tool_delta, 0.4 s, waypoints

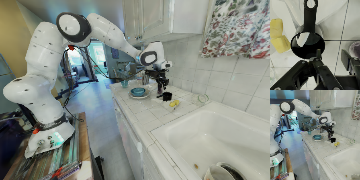R 213 268 662, 24 96 11, -43 0 90, 40. Camera 585, -3 38 92, 100 7 0

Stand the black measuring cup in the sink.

R506492555505502501501
